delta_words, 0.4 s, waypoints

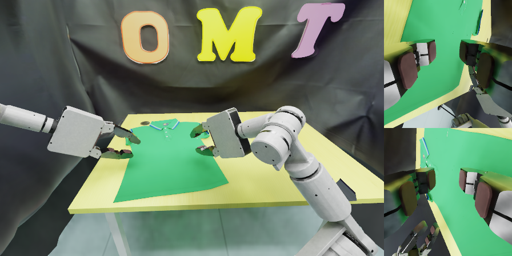R 21 440 681, -45 58 68, 33 81 -48, 57. L -250 444 645, 68 59 43, 50 -81 31, 57. Base. Camera 533, 0 48 88, 100 0 0

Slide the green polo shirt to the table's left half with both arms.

R right 10 up 6 near 14 tipaway 0 open 1 L left 14 up 10 near 9 tipright 1 open 1 B500500501
